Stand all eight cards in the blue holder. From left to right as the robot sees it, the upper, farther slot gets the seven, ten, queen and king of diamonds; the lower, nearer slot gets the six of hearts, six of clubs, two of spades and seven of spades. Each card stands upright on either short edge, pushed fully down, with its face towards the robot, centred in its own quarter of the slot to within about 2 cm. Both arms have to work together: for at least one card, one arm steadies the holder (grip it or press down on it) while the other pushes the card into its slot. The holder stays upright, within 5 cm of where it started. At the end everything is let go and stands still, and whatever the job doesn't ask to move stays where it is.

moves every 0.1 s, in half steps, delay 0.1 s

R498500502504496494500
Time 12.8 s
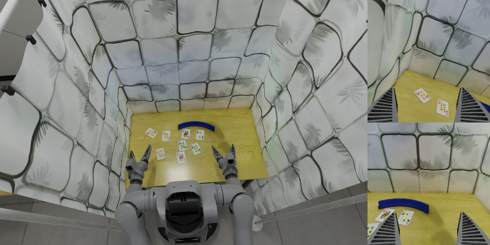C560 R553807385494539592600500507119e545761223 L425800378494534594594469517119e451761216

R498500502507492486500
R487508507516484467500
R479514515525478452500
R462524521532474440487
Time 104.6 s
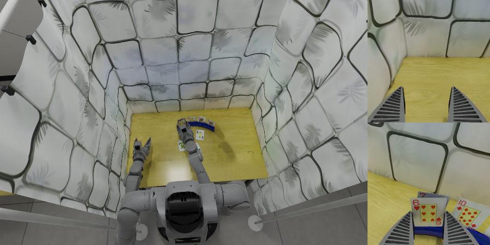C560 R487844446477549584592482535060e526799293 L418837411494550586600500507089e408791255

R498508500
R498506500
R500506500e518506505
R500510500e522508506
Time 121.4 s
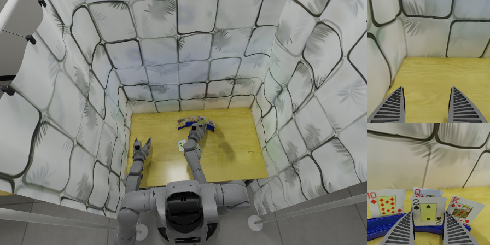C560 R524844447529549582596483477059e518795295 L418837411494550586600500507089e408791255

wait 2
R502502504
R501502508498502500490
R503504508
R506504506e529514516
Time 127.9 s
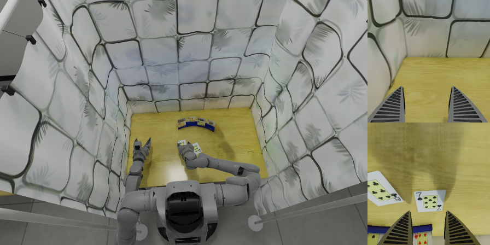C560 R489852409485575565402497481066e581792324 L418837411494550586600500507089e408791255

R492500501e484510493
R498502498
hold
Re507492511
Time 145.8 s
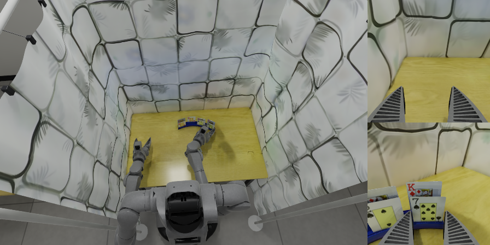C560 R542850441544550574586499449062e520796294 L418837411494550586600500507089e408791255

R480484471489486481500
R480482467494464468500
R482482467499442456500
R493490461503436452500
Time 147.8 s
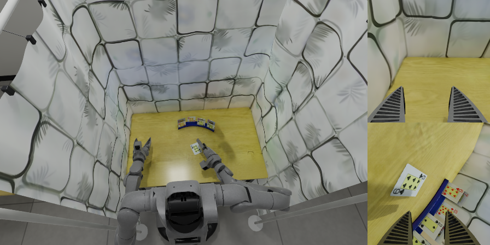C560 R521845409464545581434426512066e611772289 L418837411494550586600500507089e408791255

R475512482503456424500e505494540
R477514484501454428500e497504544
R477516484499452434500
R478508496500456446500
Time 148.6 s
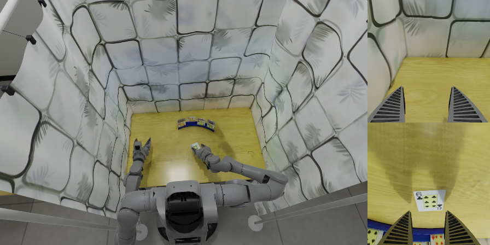C560 R515852403474574562407498463066e609774307 L418837411494550586600500507089e408791255

R496500502
R496502498e494508498
Re494508498
R498504498
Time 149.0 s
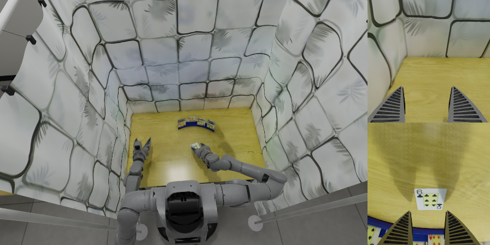C560 R514852403473574562408500460066e608775309 L418837411494550586600500507089e408791255

hold
hold
hold
hold
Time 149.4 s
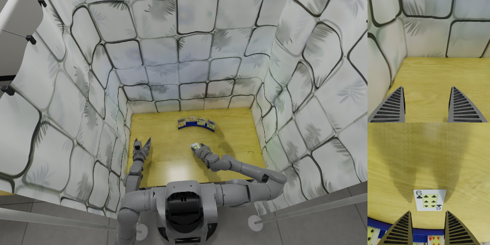C560 R514852403473574562408500460066e607775309 L418837411494550586600500507089e408791255

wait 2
R493510508
R487520515
R489522509
R494518504
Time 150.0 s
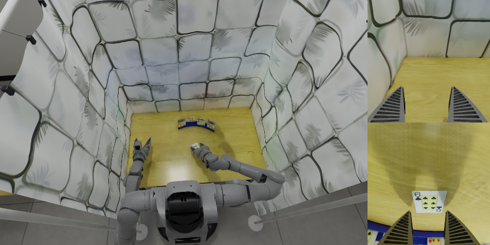C560 R513855405473574562408500460066e606777309 L418837411494550586600500507089e408791255

R500514494
R503512488
R505510486498500500496
R505508488
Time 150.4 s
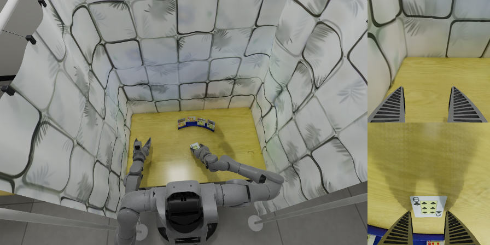C560 R513857404473574562408500460065e605778308 L418837411494550586600500507089e408791255

R503506490500500500494
R501504492
R501504492498500500486
R502504494498500498488
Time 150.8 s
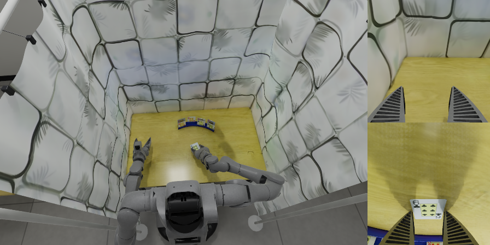C560 R513858403473574562408500460056e606778307 L418837411494550586600500507089e408791255

R502504494498500498494
R502504494498500500494
R502504494498500500494
R500504494498500500504
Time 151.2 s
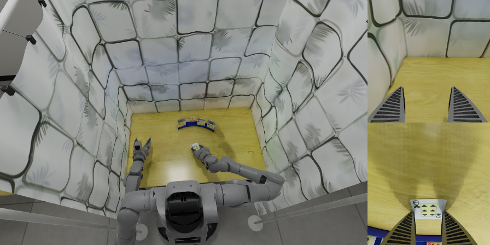C560 R513858403473574562408501460053e606778307 L418837411494550586600500507089e408791255

R500504496
R500502494
R500498494
R500492494
R500484498
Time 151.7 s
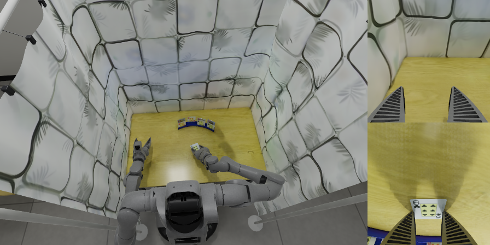C560 R513858402473574561408500460053e606778307 L418837411494550586600500507089e408791255

R502476502
R501470508
R501474508
R501478508
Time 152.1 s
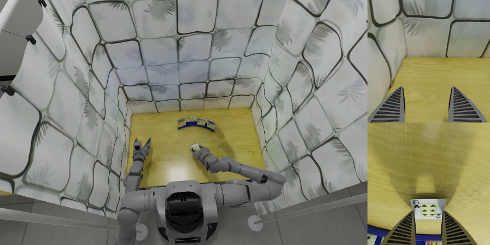C560 R513855401473575560408500460053e607776308 L418837411494550586600500507089e408791255

R501484508
R501488508
R501490510
R501490510
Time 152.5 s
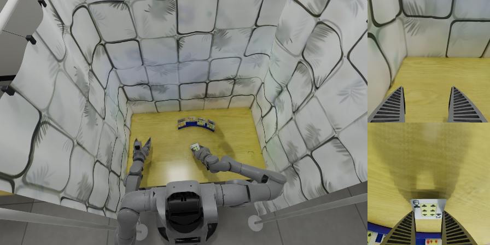C560 R513854400473575560408500460053e607776308 L418837411494550586600500507089e408791255

R501490510
R501492510
R500494506
R500496504
R500498504
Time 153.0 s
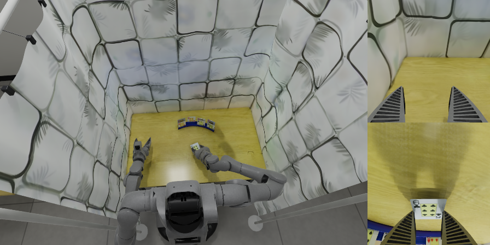C560 R513853401474575561408500460053e607776308 L418837411494550586600500507089e408791255

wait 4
R497496510504504500500
R495492520506508502500
R489496545508516505500
R485500565510520505500
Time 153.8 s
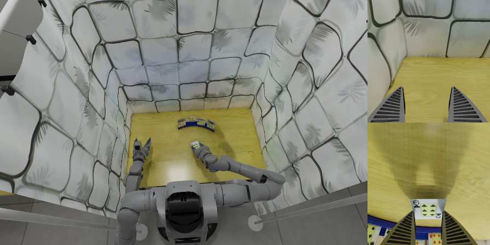C560 R513851405476572565407501464053e605778309 L418837411494550586600500507089e408791255

R476498583512520505500
R475496594512520505500
R475496598512522505500
R475498598514522505500e412550526
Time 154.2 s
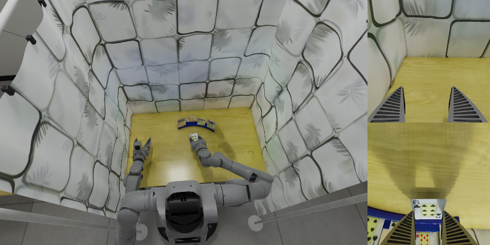C560 R511851423485566573402501478053e593788313 L418837411494550586600500507089e408791255

R476502587512518505500e416540520
R479506573510516505500
R484504551508512503500
R486510527504508502500
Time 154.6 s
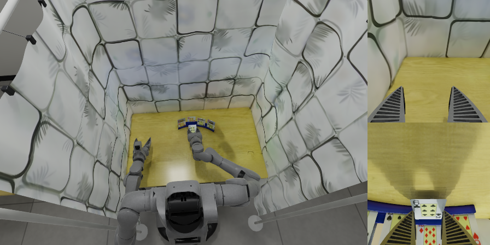C560 R508852440493560580400501491053e578795317 L418837411494550586600500507089e408791255

R493510510
R496508502
R496504498502498500514
R494502498502498500514
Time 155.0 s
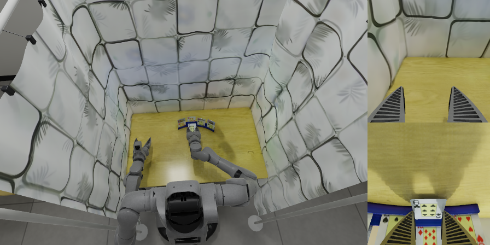C560 R507853443495559581400500494054e574797318 L418837411494550586600500507089e408791255

R498504496500500500510e493504491
R498504494e493506491
R498506494
hold
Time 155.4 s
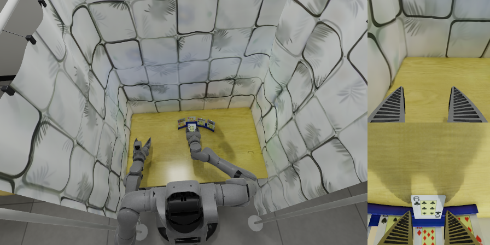C560 R507853442495559581400500494065e574797317 L418837411494550586600500507089e408791255

hold
hold
R500506502490502499505
R502512504482502499505
R499508510482502499500
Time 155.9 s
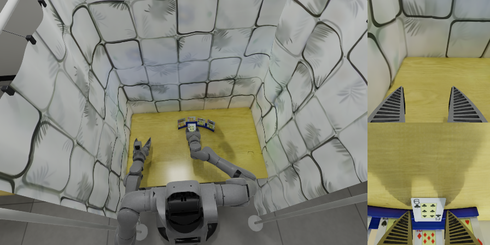C560 R507855442495561579400500494067e573797318 L418837411494550586600500507089e408791255

R499506510484502499500
R497502508492502499500
R500500506
hold
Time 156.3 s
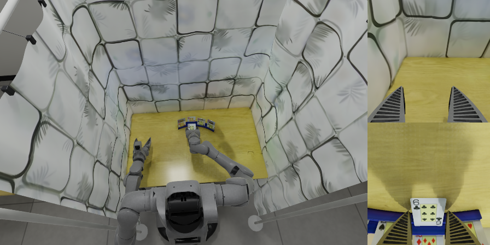C560 R507856443497569573400501495069e569796324 L418837411494550586600500507089e408791255

R500500502e488506493
R498500502500500500481e488506493
R496506496498500500481
R500502500500500500492
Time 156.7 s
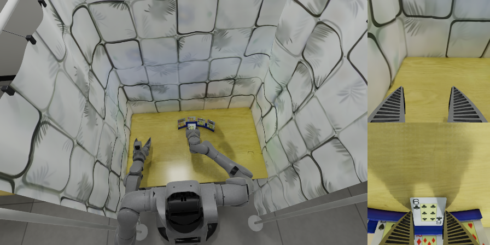C560 R507856444497569573400501495059e568797323 L418837411494550586600500507089e408791255

R500502500500500500492
R500502500500500500492
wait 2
R500496496
R500490494
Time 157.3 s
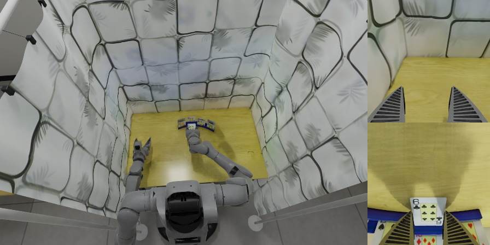C560 R507856444497569573400501495059e568797323 L418837411494550586600500507089e408791255

R501480492500500506490
R503474492501500510490
R501476490505500518490
R499480488506502525490e527506456
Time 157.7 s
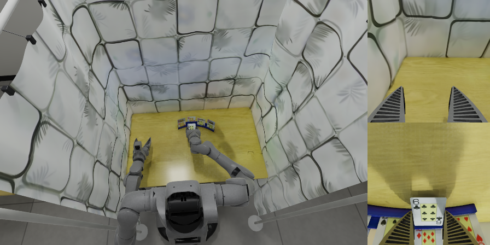C560 R506852442493568573400496495059e571797321 L418837411494550586600500507089e408791255

R501486486504502524490e527504454
R501488486502502524490
R503486488502502526490
R501488488502500528490
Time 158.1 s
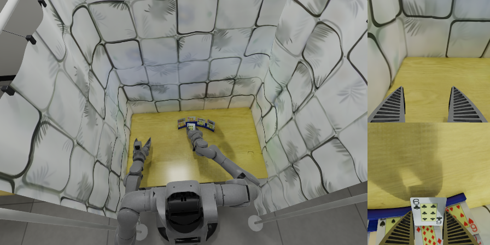C560 R505849440482563575403478495059e576797313 L418837411494550586600500507089e408791255

R501492488500500528490
R501492488498500526490
R501490490496500526490
R501490492496500528490
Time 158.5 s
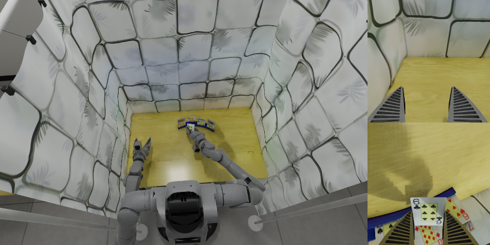C560 R504847438469559575409459494059e582796307 L418837411494550586600500507089e408791255

R503490492496500528490
R505494490494500528490
R505494492492500526490
R504494494492500526490
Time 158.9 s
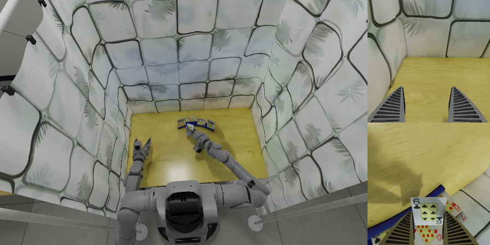C560 R503845436457554572419441495059e586795303 L418837411494550586600500507089e408791255

R502492496492500526490
R502496494490500525490
R500496494488500525490
R502494494488500525490
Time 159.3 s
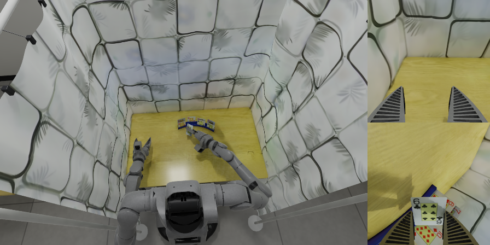C560 R503843435448549569430428499059e587794301 L418837411494550586600500507089e408791255

R502492494486500525490
R502494494486500525490
R500494498484498525490
R500494498482498527490
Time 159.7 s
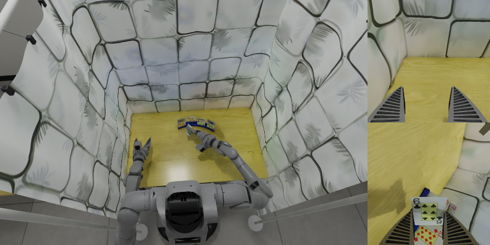C560 R502842433437545563447415508059e588794302 L418837411494550586600500507089e408791255

R502486502482500527490
R502486502480502527490
R500486502476502530490
R500486504472504532490
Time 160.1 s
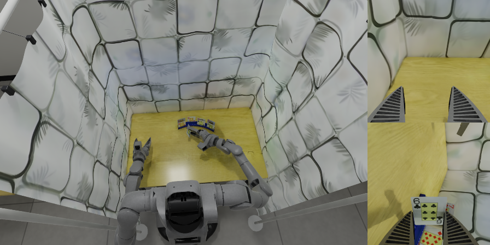C560 R501842431428541557465409522059e587794305 L418837411494550586600500507089e408791255

R500484506465506536490
R498484504457508541490
R501486508451516541490
R499488510449520539490
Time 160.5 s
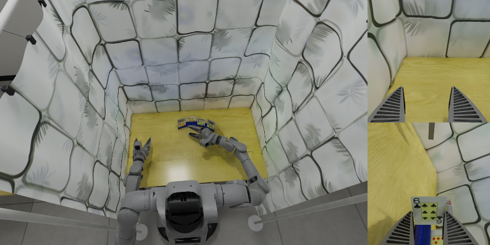C560 R501840431421535550492413549058e584795309 L418837411494550586600500507089e408791255

R503492512447528536490
R505498510447534534490
R502502506458532529490
R500506504466528522490
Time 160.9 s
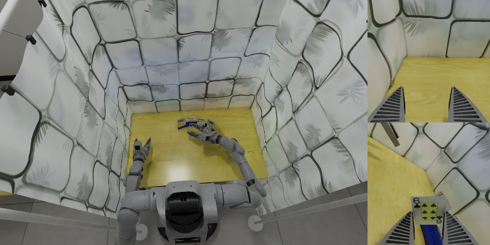C560 R501838433422533553525438575058e580797305 L418837411494550586600500507089e408791255

R502502506471526518490
R503500508475526516490
R503502508479526515490
R503500508481526515490
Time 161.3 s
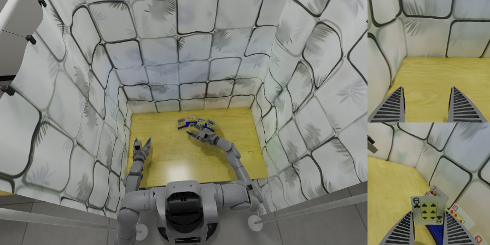C560 R501839434429535560546458578058e575800299 L418837411494550586600500507089e408791255

R505500508481526513490
R505500510481526513490
R505500510483528515490
R505500510485528513490
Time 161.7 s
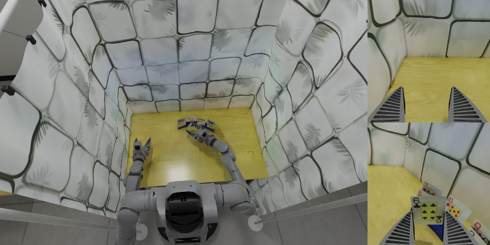C560 R501839436437538568563473573058e568802294 L418837411494550586600500507089e408791255

R505500510485528513490
R507500511485528513490
R505502510485530515490
R505504512485532515490
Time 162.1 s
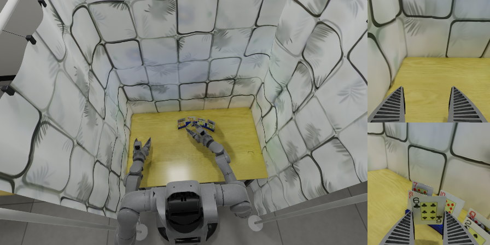C560 R502840439448540576578486561058e559803290 L418837411494550586600500507089e408791255

R503504512487532515490
R501504510487530513490e438498494
R501506510487530513490e436494495
R499504512489532515490
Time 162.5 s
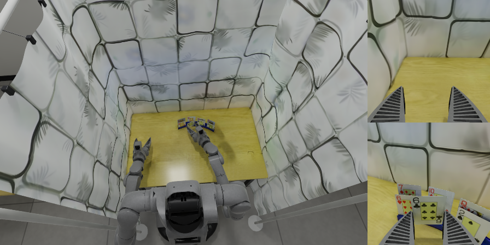C560 R504841441463544582591498542058e545803288 L418837411494550586600500507089e408791255

R497502514489532517490
R497506514489532515490
R497506512491528513490
R497506512493524512490
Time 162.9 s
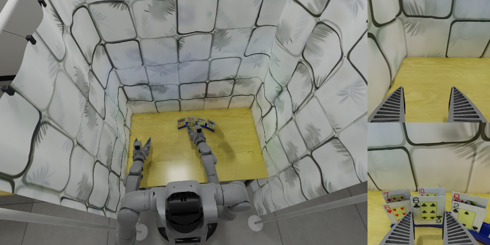C560 R505843444478547585597510520058e531801288 L418837411494550586600500507089e408791255

R501506510495518510490e477492508
R501502508497516508490e491498507
R500498506500508504490
R496496504
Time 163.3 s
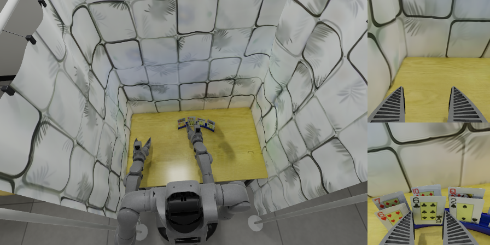C560 R505845445486549586598516507058e526799289 L418837411494550586600500507089e408791255

R498496504
R498496504
R498494502
hold
hold
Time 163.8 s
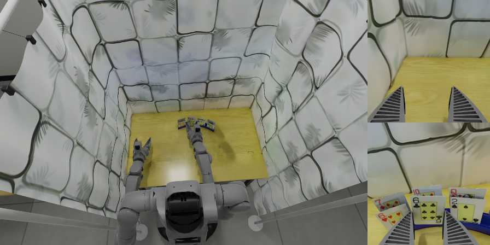C560 R505844446486549586598517507058e525799289 L418837411494550586600500507089e408791255

hold
hold
R500500506498500500490
R501502512
R503504516
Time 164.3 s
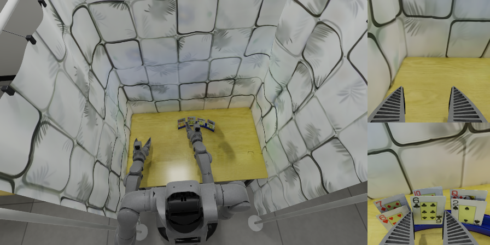C560 R504843446485549586598517507058e525799290 L418837411494550586600500507089e408791255

R505506516e520508523
R503506512e525510520
R505504510
R504504506
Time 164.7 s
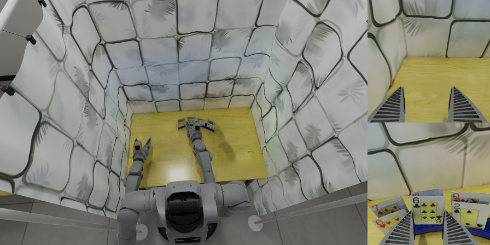C560 R504844449485550586598518506058e528800293 L418837411494550586600500507089e408791255

R502504504
R502506502
R502508502e520506505
R502510500e524508506
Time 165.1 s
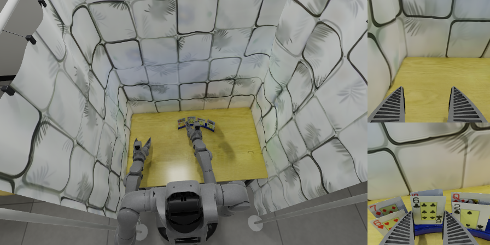C560 R504845450485549586598518507058e528800294 L418837411494550586600500507089e408791255

R506510500
R502510500
R500512500
R500512500
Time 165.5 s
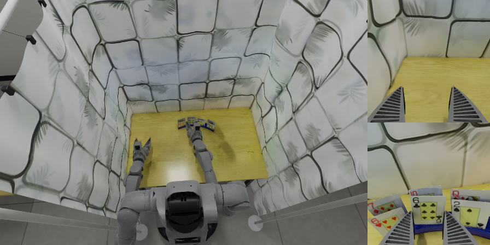C560 R505847450486549586598517506058e531801294 L418837411494550586600500507089e408791255

R500512500
R500510500499500490490
R502508500499500482490e514504507
R506508500502500478490e515504509
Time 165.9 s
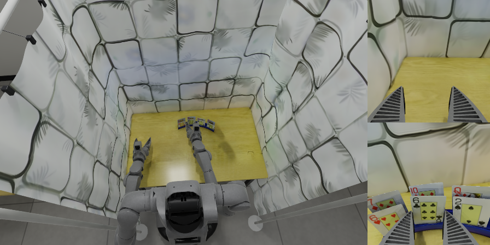C560 R504849450488550586599514506058e531801294 L418837411494550586600500507089e408791255

R508512501502500478490
R508510503501500482490
R508506503501500488490
R508502503500500494490
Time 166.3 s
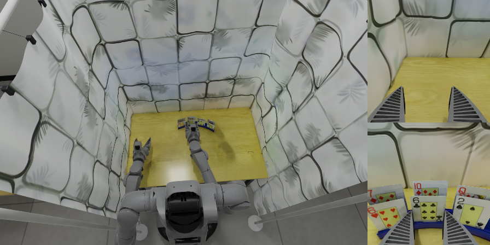C560 R504850450493551586600502506058e532801295 L418837411494550586600500507089e408791255

R506502500
R506502500
R506502500
R504502500
R504502500
hold
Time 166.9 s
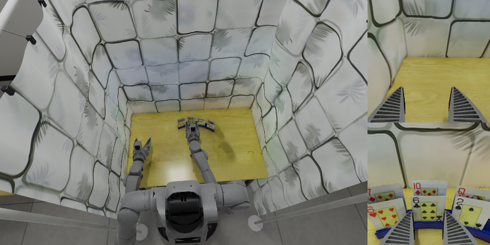C560 R505850450494550586600500506058e533801296 L418837411494550586600500507089e408791255

hold
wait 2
R500500500500500500514
hold
hold
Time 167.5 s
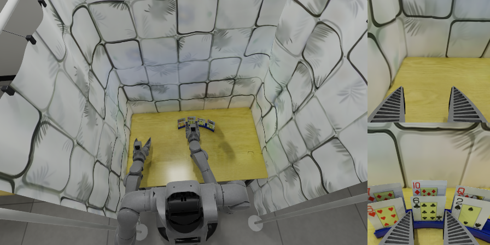C560 R505851450494551586600500506065e533801296 L418837411494550586600500507089e408791255

R500500500500500500493
R500500500500500500492
R500500500500500500495
hold
